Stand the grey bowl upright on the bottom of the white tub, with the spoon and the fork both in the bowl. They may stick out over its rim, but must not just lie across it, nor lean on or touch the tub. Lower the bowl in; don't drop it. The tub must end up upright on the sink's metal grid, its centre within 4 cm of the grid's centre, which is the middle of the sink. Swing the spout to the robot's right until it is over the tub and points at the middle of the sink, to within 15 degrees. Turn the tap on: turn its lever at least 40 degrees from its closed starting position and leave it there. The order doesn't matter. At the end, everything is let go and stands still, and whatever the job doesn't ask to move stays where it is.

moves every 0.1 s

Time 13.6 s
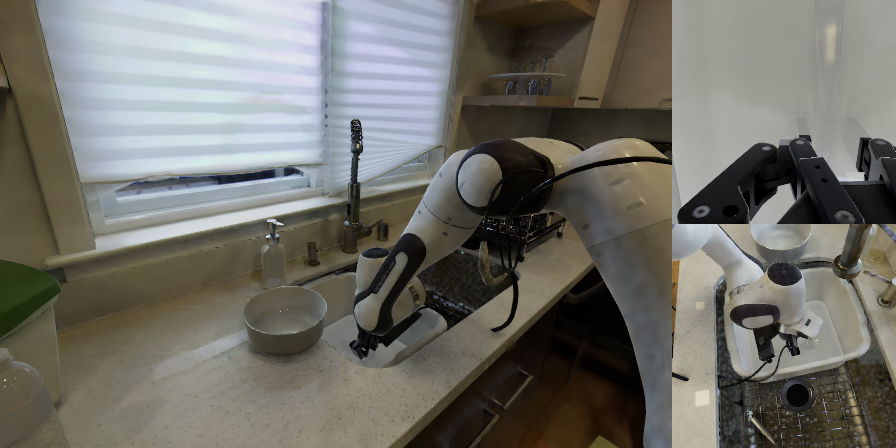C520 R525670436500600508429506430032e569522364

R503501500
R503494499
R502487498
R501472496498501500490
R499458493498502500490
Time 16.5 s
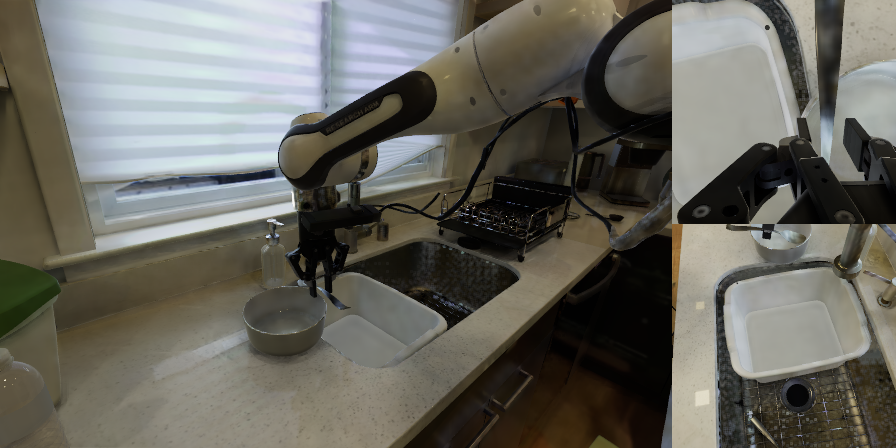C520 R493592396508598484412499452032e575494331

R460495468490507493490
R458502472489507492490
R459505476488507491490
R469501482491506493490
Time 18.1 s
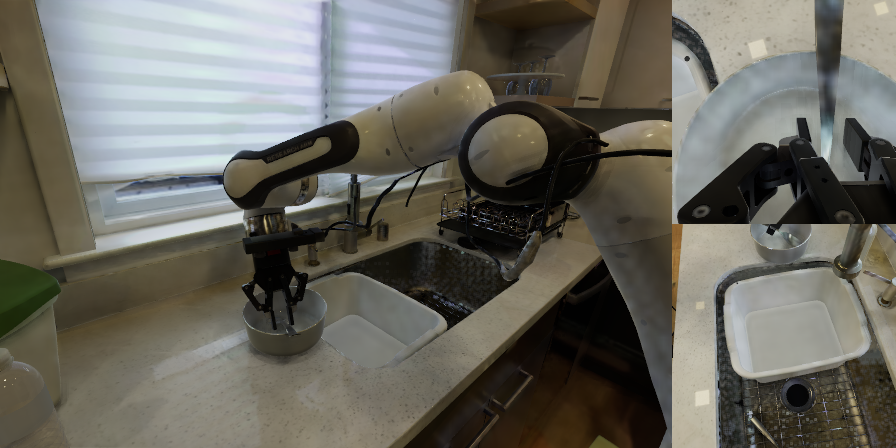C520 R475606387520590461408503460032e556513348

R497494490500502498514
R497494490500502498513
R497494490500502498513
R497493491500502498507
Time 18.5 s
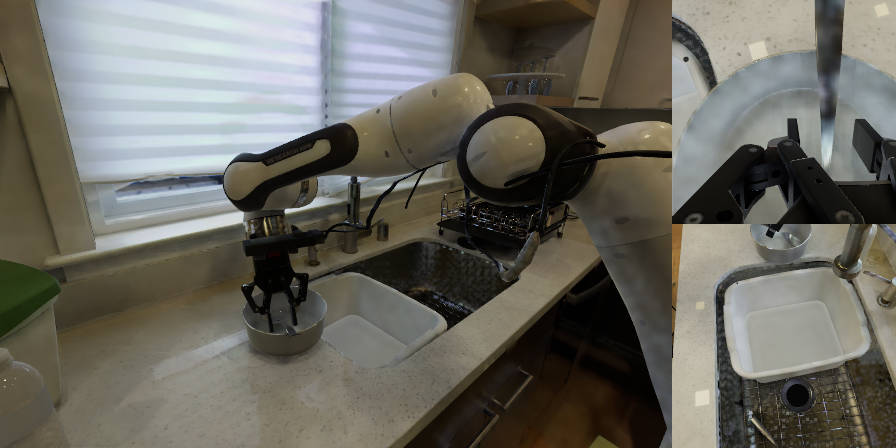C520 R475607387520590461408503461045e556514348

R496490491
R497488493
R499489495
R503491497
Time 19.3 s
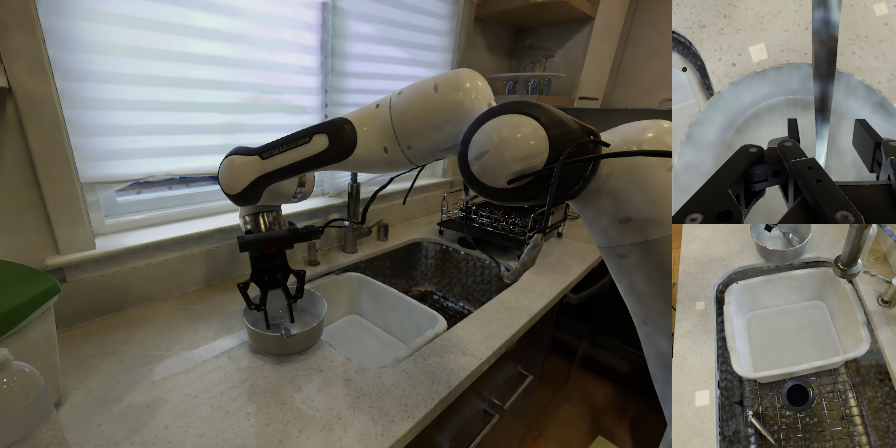C520 R474604385520590461407505462045e556513347

R501502498
R501502498
R501502499
R501502499
R501502500
R501501500
hold
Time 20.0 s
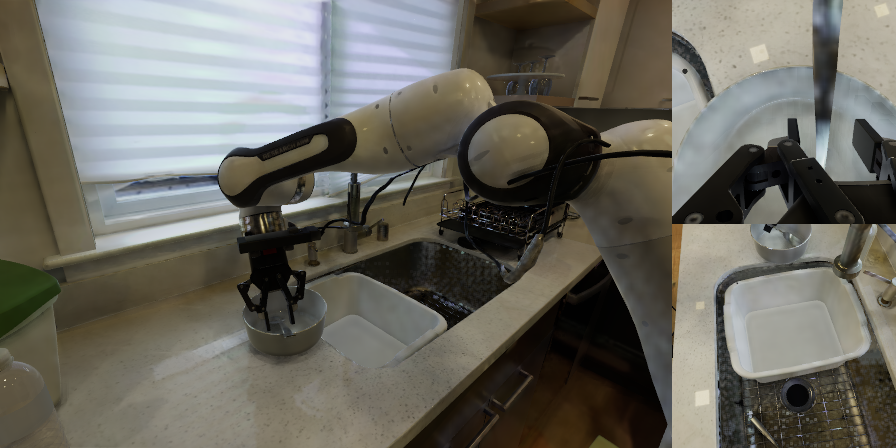C520 R474604385521590461408505462045e556512346

R500487507502502502500
R500474514503504504500
R511474519506507507500
R522478522509510510500
R533486522511513512492
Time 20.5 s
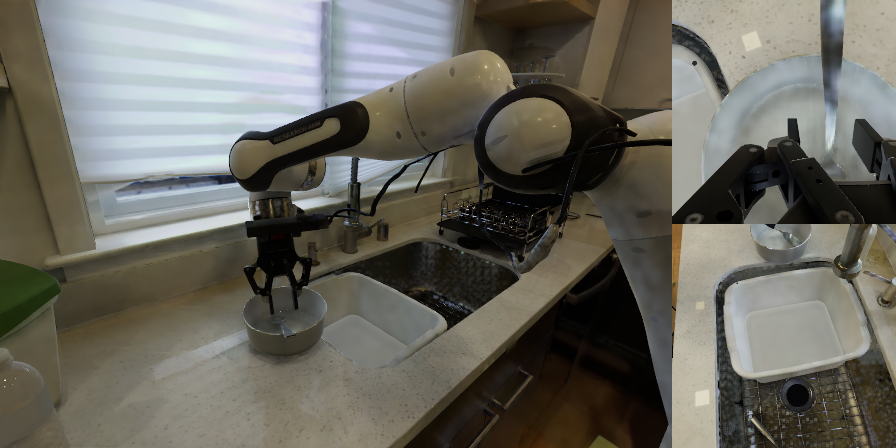C520 R476598391513593465405501469044e561507344

R541491520511514512492
R543493515511512511489
R540495511510510510495
R533496507509508509500
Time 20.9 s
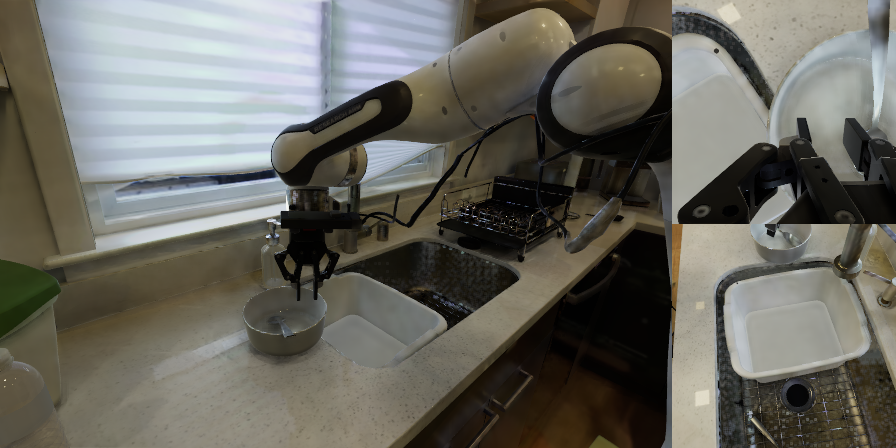C520 R487595397499596473402494482032e572497336

R521498502507505507500
R516499502506503506500
R512499503506503506500
R510499505505502506500
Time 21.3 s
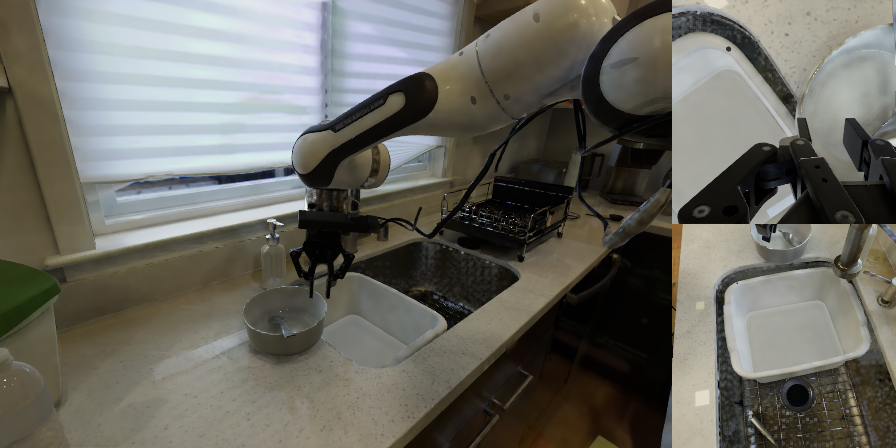C520 R493594398493597478401490487032e577492330

R510499505505502505500
R509498506505501505500
R507498505505501504500
R506497505504501504500
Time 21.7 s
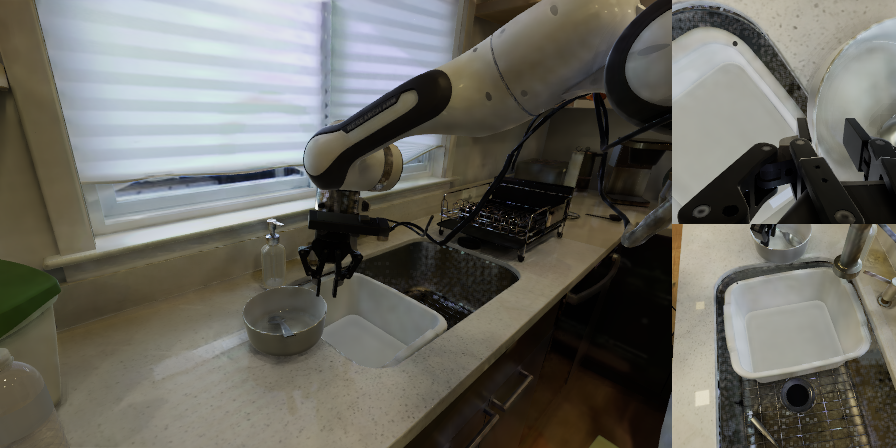C520 R496594399490598481401488490032e580491327

R505497505504501504500
R503498504503500504500
R500499503503499503500
R498499503502499502500
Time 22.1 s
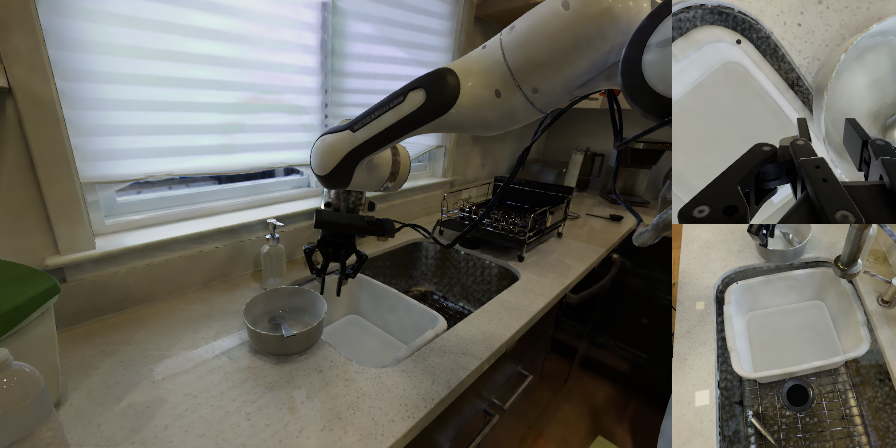C520 R498594400488598483401486492032e581490326

R497499503502498502500
R496499503502498502500
R496499503502498502500
R497499502
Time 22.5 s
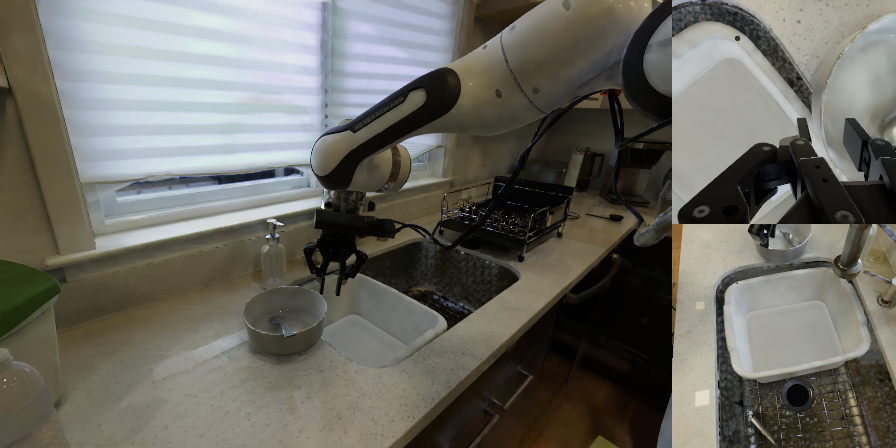C520 R498594400487598484401485491032e581490326

R498499501
hold
hold
hold
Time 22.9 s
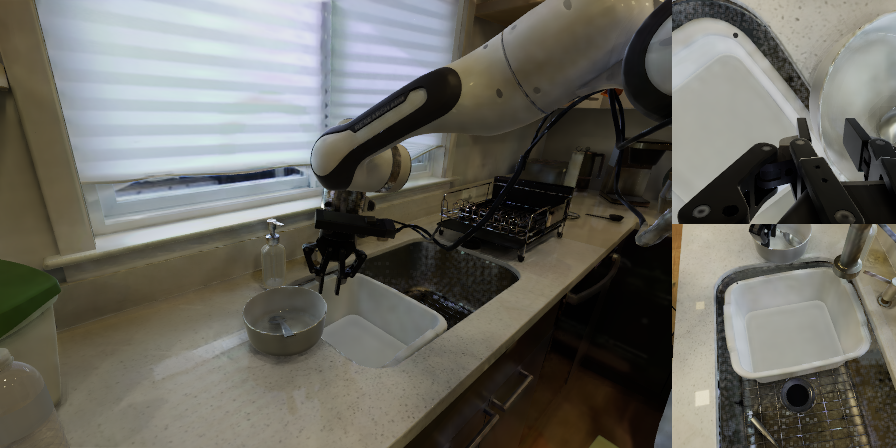C520 R497594401486598484402485490032e581489325

hold
R497511498
R495522497
R494529496
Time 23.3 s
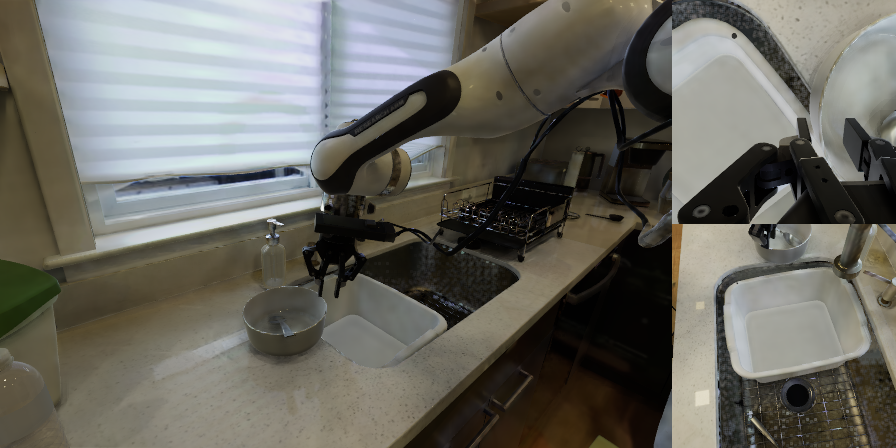C520 R497596400486598485402484490032e581490326

R493533496
R492531498
R492528499
R492521500
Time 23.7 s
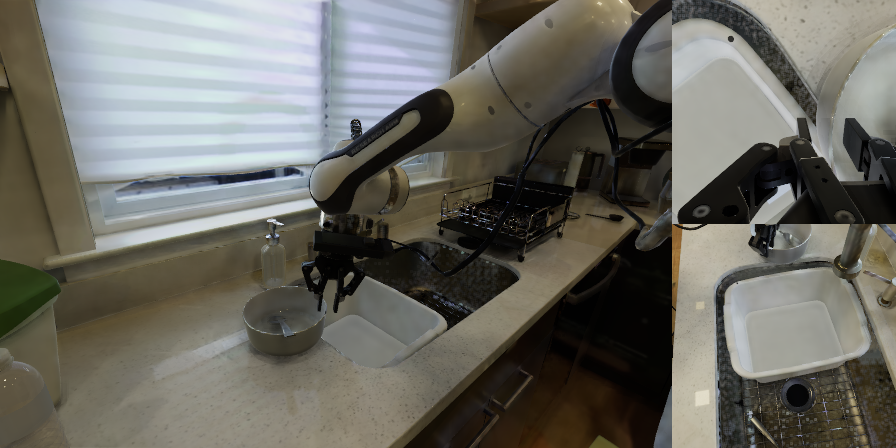C520 R497604398486598485402484490032e580490327

R492517500
R493511501499500500468
R493508501499500500468
R494506501499500500471
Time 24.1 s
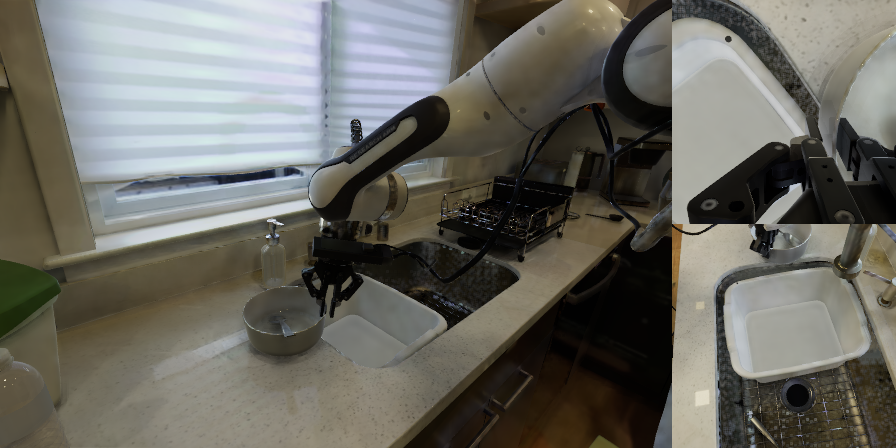C520 R496606398486598485402484490014e579491328

R494505501500500500481
R495505501500500499491
R495505502500500499493
R496505502500500499493
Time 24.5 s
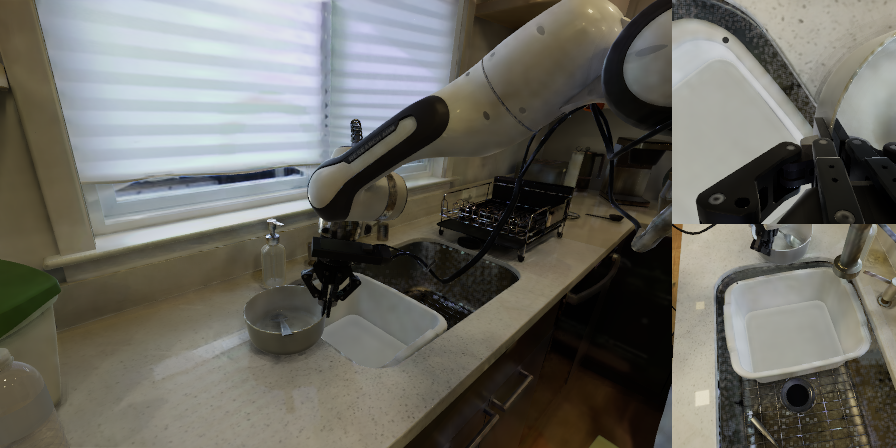C520 R496606398486598485402484490006e579491328

R496505503500500499493
R497505503
R497505503
R497505503
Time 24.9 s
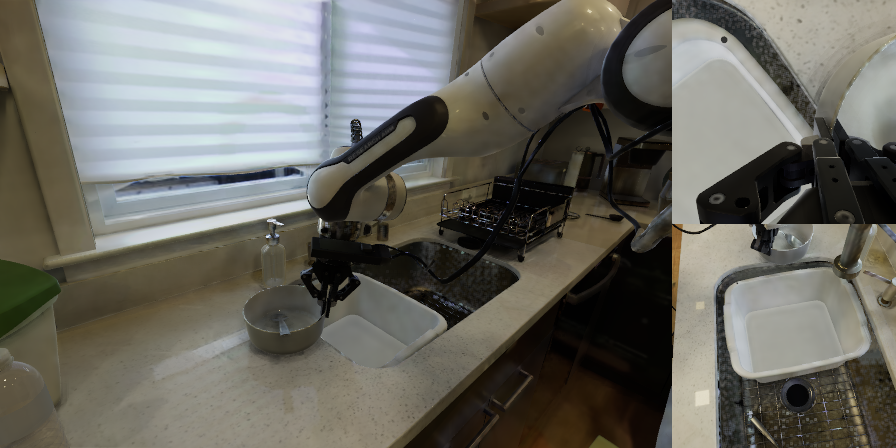C520 R495606398486598485402484490006e579491328

R498505503
R498499503
R498493503
R499479502
R500465502
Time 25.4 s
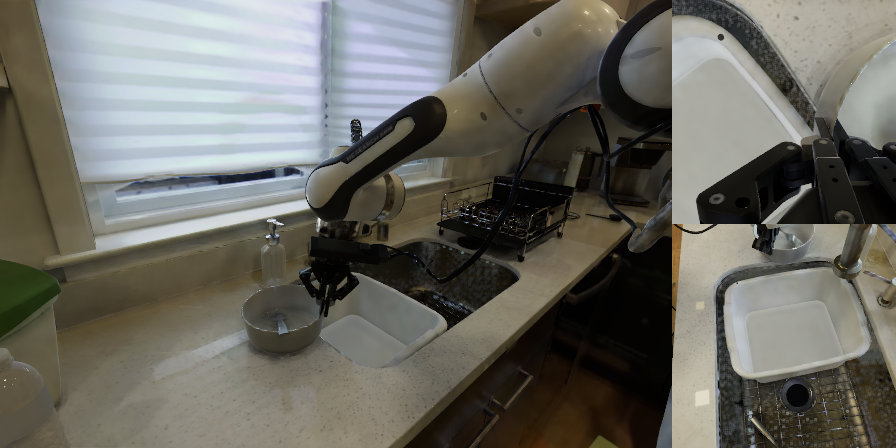C520 R495606398485598485402484490006e579491329

R501466501
R502468501
R503472500
R504475499
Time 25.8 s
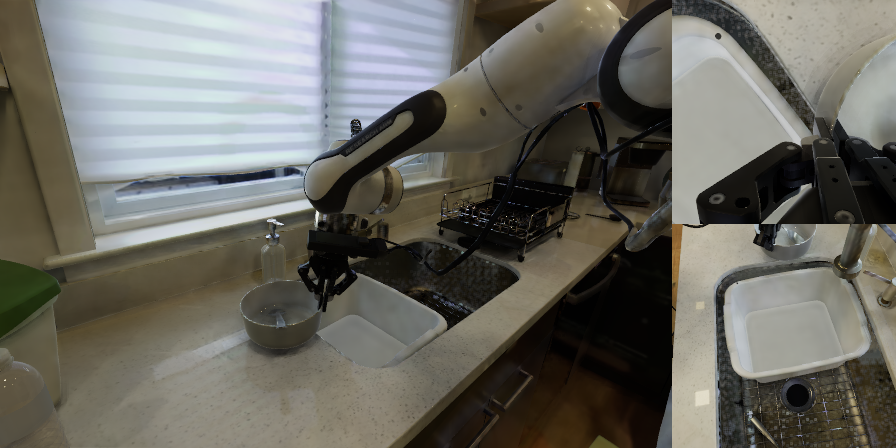C520 R494603399486598484402484490006e579491329

R504476499
R504478499
R504484498
R504491498
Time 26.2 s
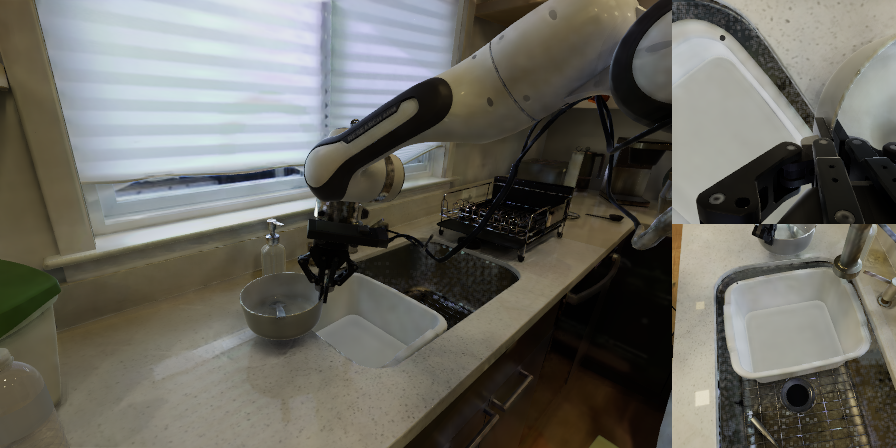C520 R494597399486598485402485490006e580490327

R503498498
R502503499
R501505499
R501506499
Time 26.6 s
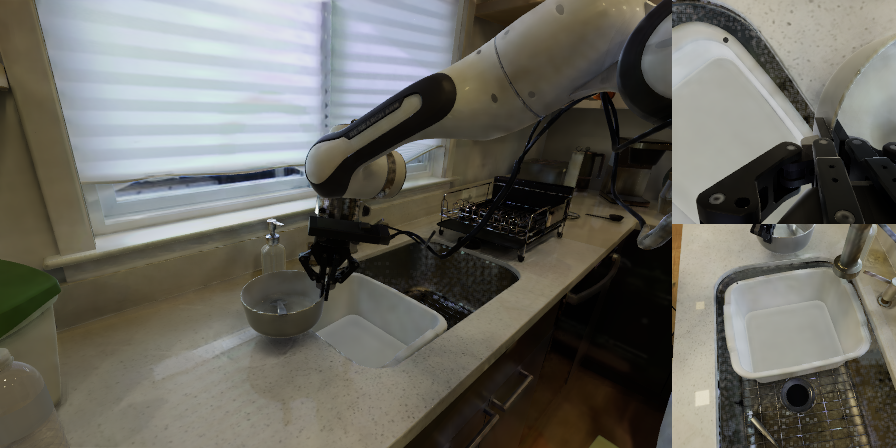C520 R495596399487598485402485490006e580490326

R500505499
R499503500
R498502501
R498501502
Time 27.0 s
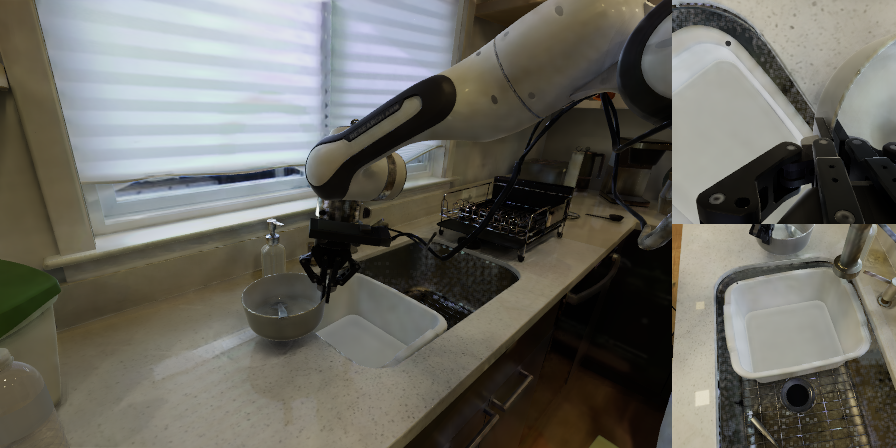C520 R495597398487598484402485490006e581490326

R498501502
R498501502
R503502507500501501494
R509502512
R519503520500502501494
R526503527500503501494
R532503531
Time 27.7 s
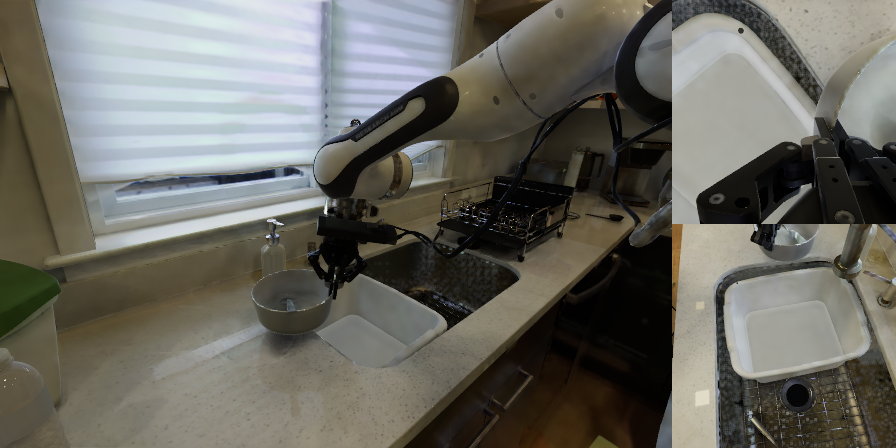C520 R500597403487598485401486494006e581490327

R535503533500502501494
R535504533499502501494
R534506532499502501494
R532510531499502501494
